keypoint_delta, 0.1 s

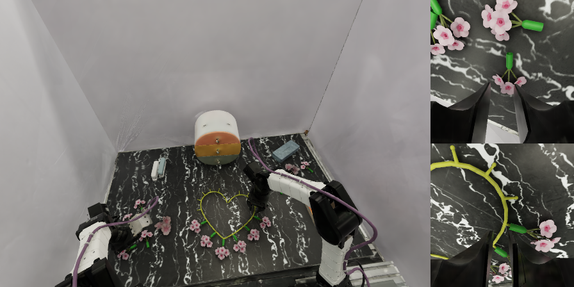R 150 845 423, 0 99 17, 92 7 -39, 22. L -367 829 278, 17 95 28, 58 14 -81, 28. Camera 892, -2 72 70, 100 3 0

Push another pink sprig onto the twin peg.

R501501500510502498502499501 L502507499515496499511496507
